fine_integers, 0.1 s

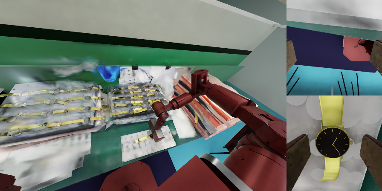R 336 -282 28, 0 1 -100, 99 -13 0, 51. L 364 415 114, -19 -2 -98, 1 -100 2, 74. Base. Head -28 50. Camera 220 -36 683, 57 -41 -72, -44 -88 15
33553,-28231,2779,-23581,-20693,-47,5077,36363,41463,11400,31079,131,-2945,7391,0,0,0,-4870,8723

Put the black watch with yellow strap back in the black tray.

33242,-28299,1907,-23500,-20727,41,5116,36372,41486,11420,31078,127,-2954,7391,-16,-2,-3,-4856,8712
